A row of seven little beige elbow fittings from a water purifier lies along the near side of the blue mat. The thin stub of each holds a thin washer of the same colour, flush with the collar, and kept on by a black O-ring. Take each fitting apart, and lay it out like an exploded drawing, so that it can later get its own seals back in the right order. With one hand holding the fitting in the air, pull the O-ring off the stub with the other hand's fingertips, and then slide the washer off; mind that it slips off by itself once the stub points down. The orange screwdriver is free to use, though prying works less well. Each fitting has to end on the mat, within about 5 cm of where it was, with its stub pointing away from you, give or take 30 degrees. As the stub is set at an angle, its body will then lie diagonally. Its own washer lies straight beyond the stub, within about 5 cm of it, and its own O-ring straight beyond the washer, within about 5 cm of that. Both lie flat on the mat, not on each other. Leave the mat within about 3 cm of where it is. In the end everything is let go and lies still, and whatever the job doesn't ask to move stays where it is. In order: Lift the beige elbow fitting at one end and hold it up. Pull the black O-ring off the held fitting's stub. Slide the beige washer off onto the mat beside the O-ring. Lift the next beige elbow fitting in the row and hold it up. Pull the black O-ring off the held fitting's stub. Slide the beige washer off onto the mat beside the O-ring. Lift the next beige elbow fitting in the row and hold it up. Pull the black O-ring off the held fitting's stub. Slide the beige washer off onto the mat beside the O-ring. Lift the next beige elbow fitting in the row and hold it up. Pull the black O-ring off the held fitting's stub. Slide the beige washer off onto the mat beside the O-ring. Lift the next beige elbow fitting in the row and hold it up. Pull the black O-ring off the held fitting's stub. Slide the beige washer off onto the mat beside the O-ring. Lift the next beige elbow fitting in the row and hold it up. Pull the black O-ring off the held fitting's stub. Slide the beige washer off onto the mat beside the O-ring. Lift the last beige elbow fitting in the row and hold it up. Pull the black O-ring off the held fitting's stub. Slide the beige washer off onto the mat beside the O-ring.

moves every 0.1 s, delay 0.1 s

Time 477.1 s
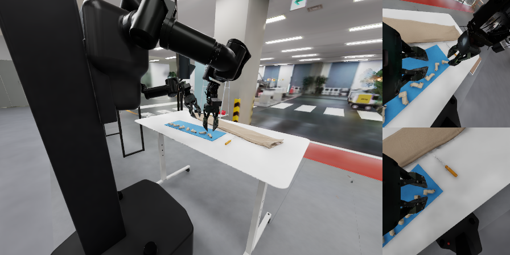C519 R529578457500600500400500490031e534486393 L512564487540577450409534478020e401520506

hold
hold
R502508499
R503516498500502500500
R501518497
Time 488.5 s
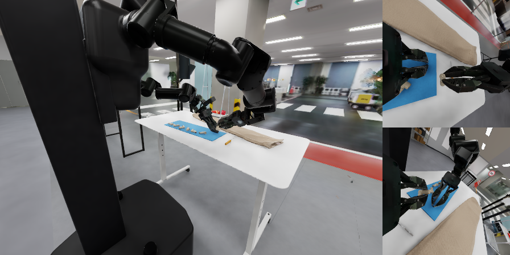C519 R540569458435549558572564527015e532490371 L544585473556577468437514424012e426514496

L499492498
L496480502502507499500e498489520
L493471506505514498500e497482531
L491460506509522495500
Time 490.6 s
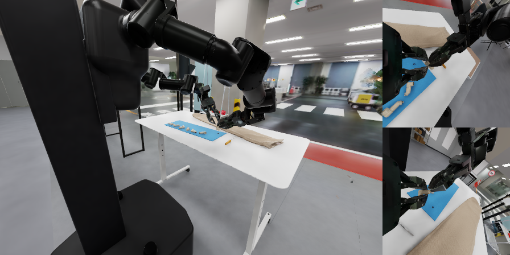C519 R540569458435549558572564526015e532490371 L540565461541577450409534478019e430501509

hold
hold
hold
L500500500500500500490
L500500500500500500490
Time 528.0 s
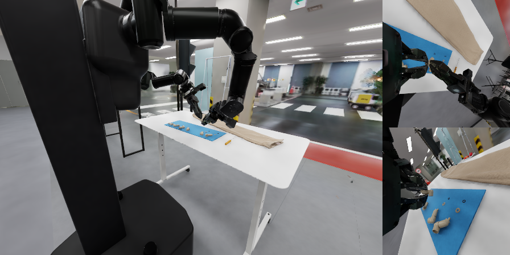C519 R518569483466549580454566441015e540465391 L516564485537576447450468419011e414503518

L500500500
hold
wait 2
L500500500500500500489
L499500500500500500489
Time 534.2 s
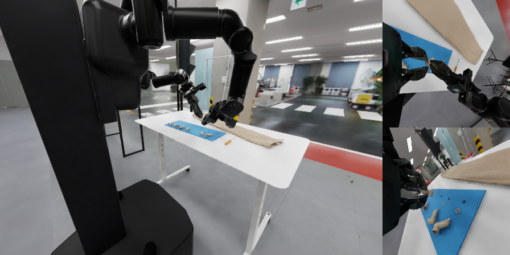C519 R518569484466548581454566441015e540465391 L516564485536577447450468420019e415503519

hold
hold
hold
hold
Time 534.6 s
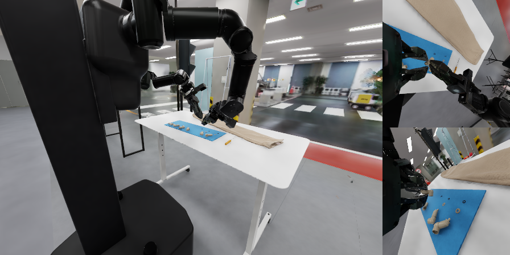C519 R518569484466548581454566441015e540465391 L516565485536577447450468420019e415503518

L500500500500500500491
L500500500500500500491
L500500500500500500493
hold
hold
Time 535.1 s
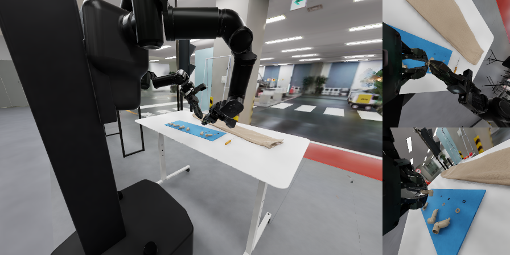C519 R518569483466548581454566441015e540465391 L516565485536577447450468420013e415503518

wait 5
L499499500
L499498501
L498496502
L497496504
L498496503
L499498502
L500498502
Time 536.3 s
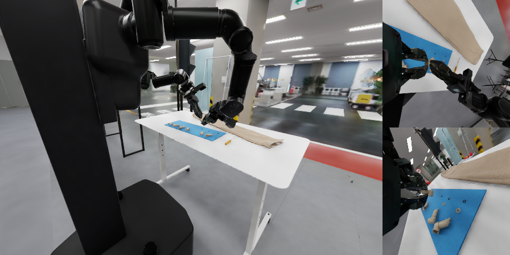C519 R518569483466548581453566441015e540465391 L515564485536577447450468420013e415503519

L500499502
L499499502
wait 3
L499498501
L499496502
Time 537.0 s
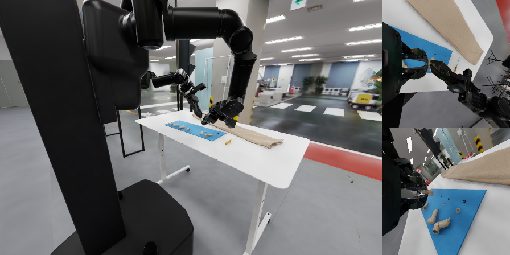C519 R518569483466548581453566441015e540465391 L515563486536577447450468420013e414503519

L498495504
L498493505
L495504509508500498500
L493514513515500496500
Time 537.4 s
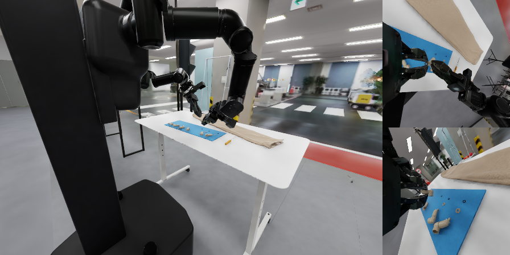C519 R518569483466548581454566441015e540465391 L514562488537577448450470419013e413503519

L493536507519500495500
L496553502521500495500
L498551493514502498500
L501539489507502499500
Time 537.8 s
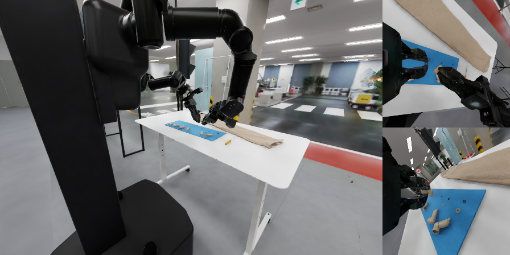C519 R518569484466548581454566441015e540465391 L513576492543586470450495414013e408507518

L504523495504500499500
L499516496
L500507498
L500503498
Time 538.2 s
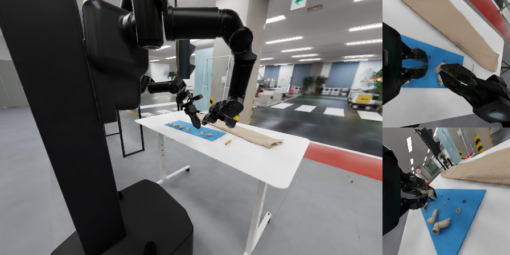C519 R518569484466548581454566441015e540465391 L514584490543587474449500414013e409510515

L501501498
L501501498
L501501498
L501501498
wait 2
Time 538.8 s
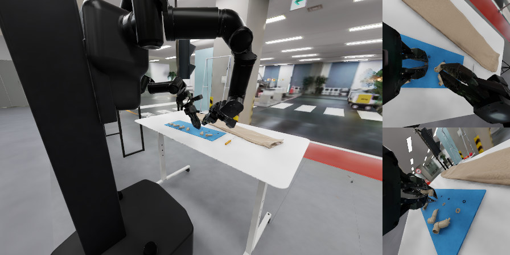C519 R518569484466548581454566441015e540465391 L514585490543587475449500414013e409510514

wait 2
L500500500500500500507
L500500500500500500507
R499500497491505504490 L500496500500500500506
R498500494481510509490 L500491500
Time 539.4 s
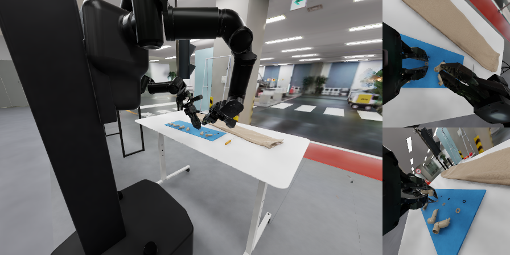C519 R518569483467550580452564440015e540463391 L514585490543587475449500414017e408510515

R493496493473515512490 L493480507501511497500
R492496493469519512490 L488472514503522493500
R485494496469522511490 L470470534506528490500
R483496498470524509490 L457470539506531488500
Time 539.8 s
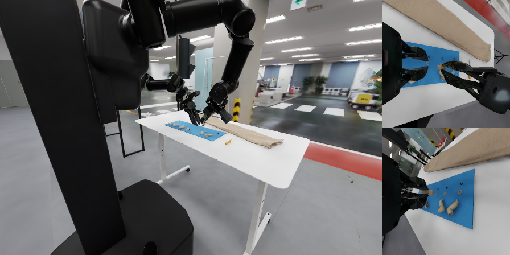C519 R517570480475574562428529437015e539450394 L511576491543584466432506427019e402504522

R479498500471525507490 L447477549507527489500
R480501502472526504490 L445481548506524489500
R480505504473527501490 L446486546504521490500
R483509506474528499490e476508556 L446490548504517492500e461487502
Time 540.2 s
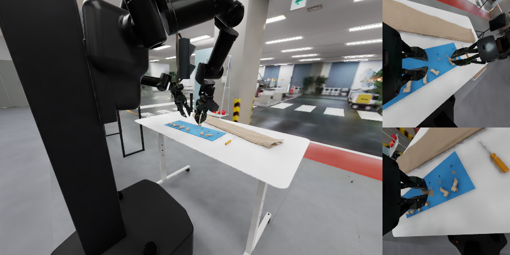C519 R512571479488594532406500466015e533440411 L491566506542579454411525461019e382492532

R484515506477527497490e477522550 L458494539503511494500e473493499
R486519505479526496490 L468496530502507495500
R489524503487516498490 L484498515501504497500
R493528503495507499490e496536511 L494500509
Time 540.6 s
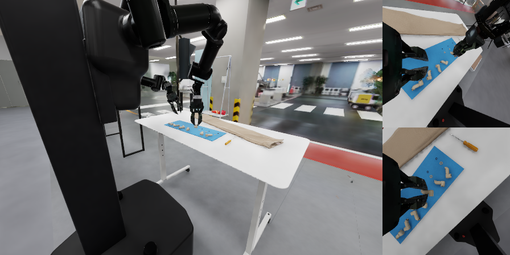C519 R507577480499600503400499504015e524446430 L476564519541576450409534478019e371489532

R497524498498503499490e506533497
R495518498
R497508500 L500498502
R499504500 L500498502
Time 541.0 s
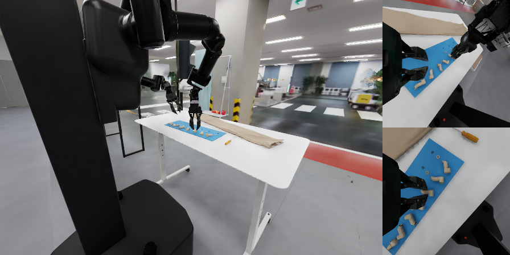C519 R506585480501600500400501508015e523456432 L475564520541576450409534478019e371488532

hold
hold
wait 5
R500500500500500500516
R500499500500500500516
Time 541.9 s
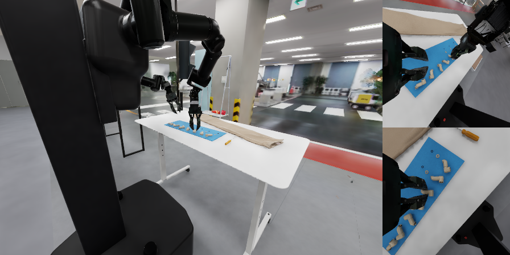C519 R506585480501600500400500508015e523457432 L475564520541577450409534478019e371488532

R500499500500500500514
R500499499500500500507e506510492
R501489499e509505488
R499480500
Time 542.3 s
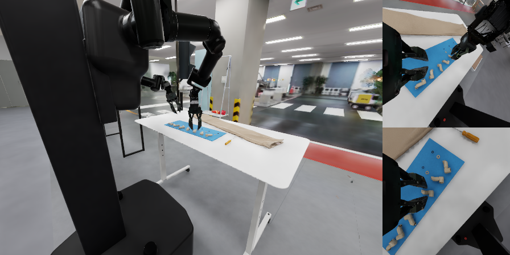C519 R506585480501600500400501508028e524457431 L475564520541577450409534478019e371488532

R492475507500501501500
R487475513500502500500
R477486520500503499500e494508508
R470495526500504499500e490520512
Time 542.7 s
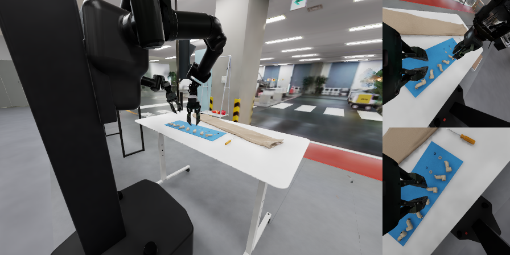C519 R502576483501600500401501511028e524455431 L475564520541577450409534478019e371488532

R470506520500504502500
R479510514500504501500
R493507506
R497502501e501509498
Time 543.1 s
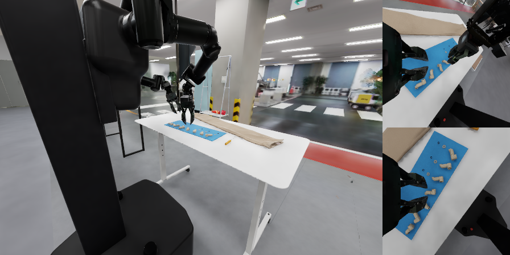C519 R493578491500600500401500517028e521461435 L475564520541577450409534478019e371488532

Re503506496
hold
hold
hold
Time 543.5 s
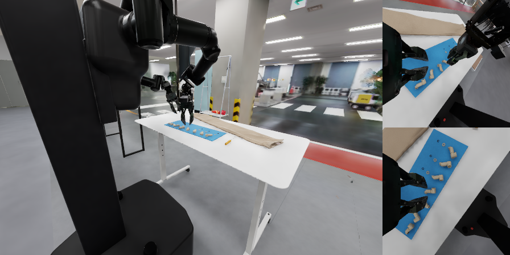C519 R492579491500600500402500517028e521463435 L475564520541577450409534478019e371488532

hold
hold
hold
hold
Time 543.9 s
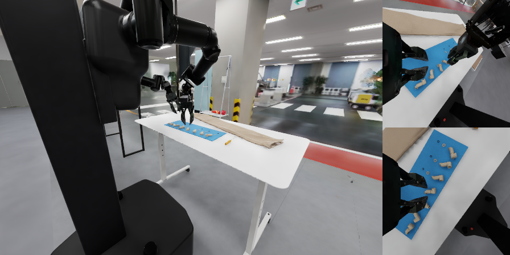C519 R492578491500600500401500517028e521464435 L475564520541577450409534478019e371488532

R501507499
R502514498
R501517497
R500517499e500521496
R499512500e500520495
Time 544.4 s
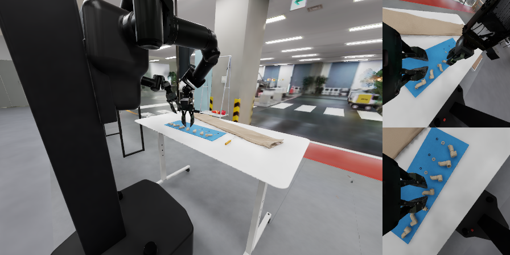C519 R494583490501600500401501517028e520467435 L475564520541577450409534478019e371488532

R496508499
R498503500500499501471
R500501500500499500471
R499500501500500500479e501506497
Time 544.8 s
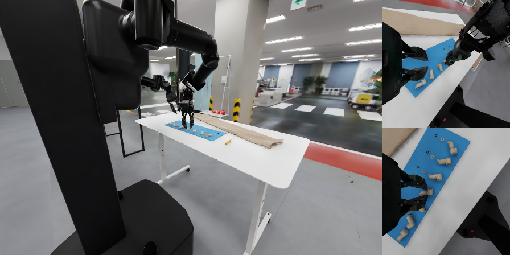C519 R493586490500600500401500517018e520471434 L475564520541577450409534478019e371488532

R499500501500500500486e501506497
R498500500500500501486
R500500500500500500486
hold
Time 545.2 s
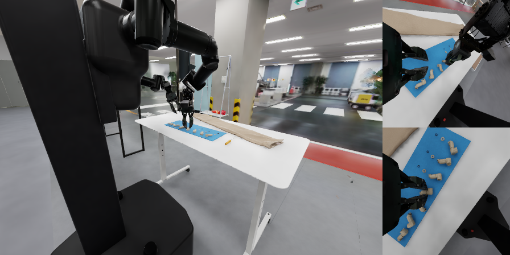C519 R493586490500600500401500516015e520472433 L475564520541577450409534478019e371488532

R500491500
R500482501
R501474502506499506490
R502472502512497512490e529494462
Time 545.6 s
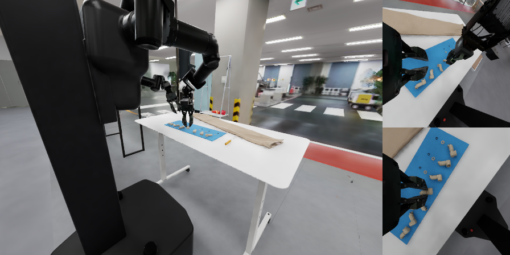C519 R492582490499600501401498516015e523471430 L475564520541577450409534478019e371488532

R512473500518496519490e537500439 L510496492
R513474499523495524490 L520492484
R522482496525496524490 L535486470
R522489496526496525490 L544484463
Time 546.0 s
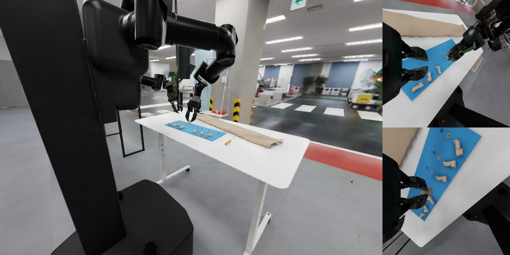C519 R496571491469591527406467504015e535470409 L480562517541577451409534477019e374489532

R524498493526496524490 L549486457
R523503493526497523490 L549490457
R518508492519499518490 L540501461
R512510492514499513490 L531510468e530518489
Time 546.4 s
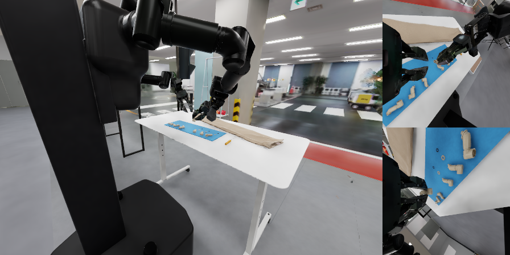C519 R504567491440559554423440479015e537478389 L498557502541577451409534477019e386493532

R506506496507500506490 L518515480e519516490
R503506497 L509514486
L504508495
L501504497
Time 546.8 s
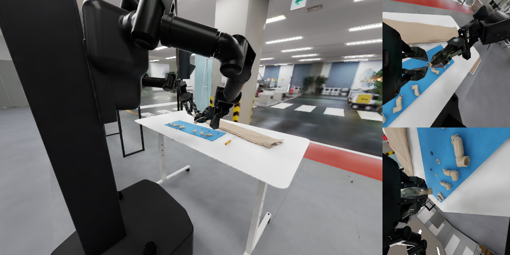C519 R506569489435549558428436473015e536483386 L505561495541576450409535478019e393498529

L500503499
L500503499
L500502498
L500502498
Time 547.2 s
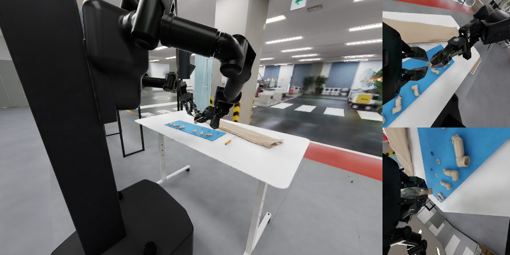C519 R506569490435549558428436473015e536483386 L505562495541577450409534478019e393498528

L500502498
hold
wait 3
L502502499500500500491
L503505498500500501491
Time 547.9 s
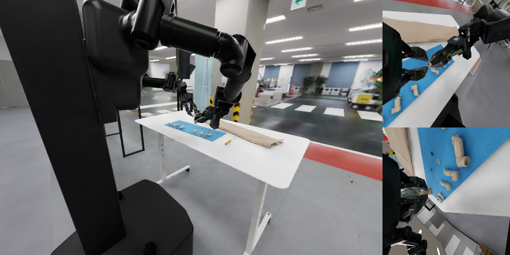C519 R506569489435549559428436474015e536483386 L505562494541577450409534478018e394498528

L502507497500500501493
L501505498
L501503500
L501501500
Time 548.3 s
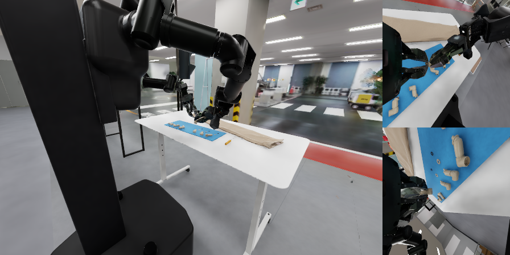C519 R506569489435549559428436474015e536483386 L506564493540577450408534478011e395499528

L501501499
L501502499
L501502499
L500502499
